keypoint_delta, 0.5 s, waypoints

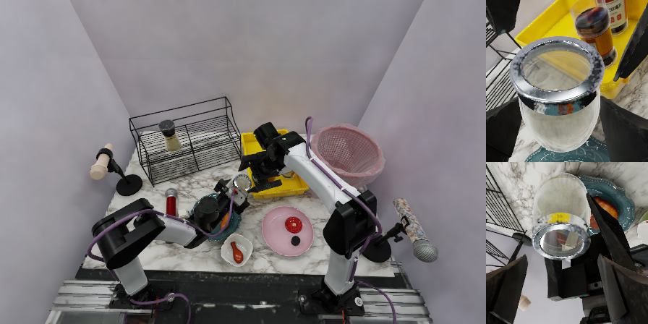R 14 644 443, -33 93 19, 34 31 -89, 81. L -20 717 453, 57 4 82, 75 39 -54, 82. Camera 846, 0 78 63, 100 0 0

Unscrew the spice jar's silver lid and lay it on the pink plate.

R486525506499498505502501497 L500500501470484522529516478
